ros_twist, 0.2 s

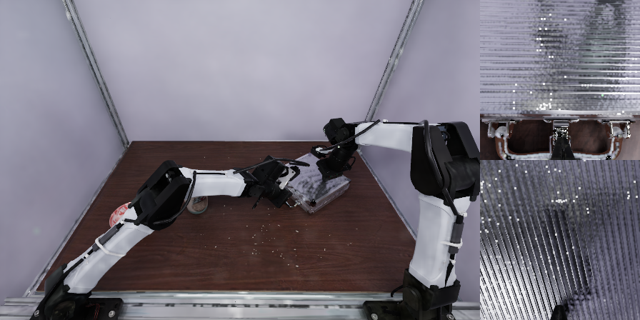R 419 -300 76, 22 7 -97, 37 -93 2, 0. L 377 -156 32, 41 -61 -68, -83 -56 0, 0. Camera -178 6 652, 77 1 -63, 1 -100 0

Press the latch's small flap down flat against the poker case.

right_twist: {linear: {x: 0.000, y: 0.000, z: 0.000}, angular: {x: 0.00, y: 0.00, z: 0.00}}
right_gripper: {position: 0.000}
left_twist: {linear: {x: 0.001, y: -0.002, z: 0.002}, angular: {x: 0.00, y: 0.00, z: 0.00}}
left_gripper: {position: 0.000}
